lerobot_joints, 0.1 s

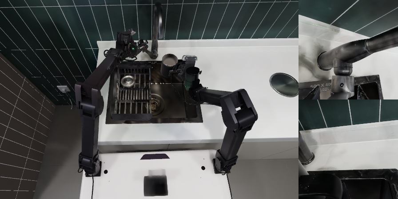R joints 20 108 56 37 14 13, 514 -147 91, 96 12 -26, 8 -98 -17, 5. L joints -19 127 116 -20 19 -37, 592 58 134, 65 -56 -51, -11 -73 67, 42. Camera -112 43 869, 47 -1 -89, -2 -100 0
{"right_j1.pos": 19.8, "right_j2.pos": 107.8, "right_j3.pos": 56.3, "right_j4.pos": 37.0, "right_j5.pos": 13.7, "right_j6.pos": 13.4, "right_grip.pos": 5, "left_j1.pos": -18.8, "left_j2.pos": 127.3, "left_j3.pos": 115.6, "left_j4.pos": -19.7, "left_j5.pos": 18.9, "left_j6.pos": -37.3, "left_grip.pos": 48}

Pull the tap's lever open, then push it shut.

{"right_j1.pos": 24.1, "right_j2.pos": 109.2, "right_j3.pos": 56.9, "right_j4.pos": 37.5, "right_j5.pos": 14.1, "right_j6.pos": 13.0, "right_grip.pos": 0, "left_j1.pos": -19.0, "left_j2.pos": 128.0, "left_j3.pos": 116.0, "left_j4.pos": -20.1, "left_j5.pos": 18.7, "left_j6.pos": -37.5, "left_grip.pos": 32}
